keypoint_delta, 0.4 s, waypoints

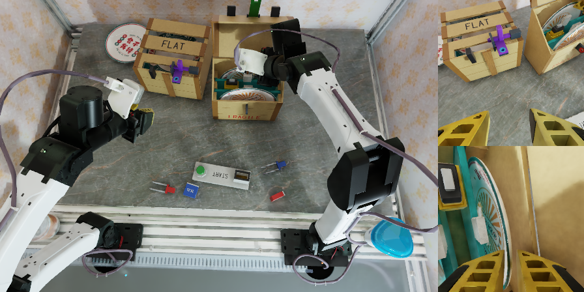R 110 662 460, -29 79 54, 19 -51 84, 11. L -198 596 298, 38 62 69, 88 0 -48, 37. Camera 844, -1 95 32, 100 1 0

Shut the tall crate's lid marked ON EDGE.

R508470474507501502504506495 L500500500496500502504500498
